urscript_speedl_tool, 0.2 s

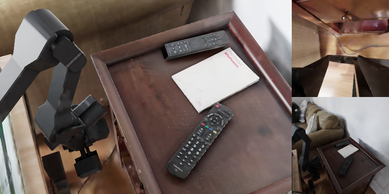R -163 916 416, 12 96 26, 37 20 -91, 60. Camera 1013, 0 85 53, 100 0 0

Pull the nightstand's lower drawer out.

speedl(in_tool([0.024, 0.014, 0.057, 0.29, 0.17, 0.12]), a=5)
rq_move(78)
